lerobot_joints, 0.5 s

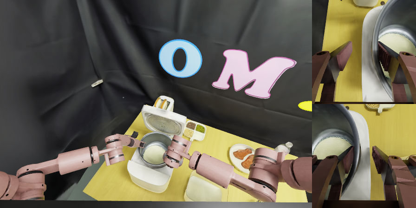R joints -61 111 52 -52 -22 73 85, 435 -101 184, 48 -14 -87, -36 -93 -5, 35. L joints -106 -106 139 -62 17 54 -52, 521 101 179, 46 -21 -86, -38 -93 3, 45. Torso joints 370. Base. Camera 60 -1 975, 70 0 -71, 1 -100 0
{"right_j1.pos": -61.4, "right_j2.pos": 111.5, "right_j3.pos": 51.7, "right_j4.pos": -52.2, "right_j5.pos": -22.3, "right_j6.pos": 72.5, "right_j7.pos": 85.4, "right_grip.pos": 43, "left_j1.pos": -105.8, "left_j2.pos": -105.9, "left_j3.pos": 139.1, "left_j4.pos": -61.9, "left_j5.pos": 17.0, "left_j6.pos": 53.8, "left_j7.pos": -52.0, "left_grip.pos": 56, "t1.pos": 370.2, "forward.pos": 0.0, "left.pos": 0.0, "turn_left.pos": 0.0}

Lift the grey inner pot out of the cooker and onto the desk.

{"right_j1.pos": -59.3, "right_j2.pos": 113.1, "right_j3.pos": 52.7, "right_j4.pos": -48.9, "right_j5.pos": -22.8, "right_j6.pos": 72.4, "right_j7.pos": 84.8, "right_grip.pos": 3, "left_j1.pos": -106.5, "left_j2.pos": -106.4, "left_j3.pos": 139.3, "left_j4.pos": -61.7, "left_j5.pos": 17.6, "left_j6.pos": 56.2, "left_j7.pos": -52.4, "left_grip.pos": 50, "t1.pos": 370.2, "forward.pos": 0.0, "left.pos": 0.0, "turn_left.pos": -0.6}
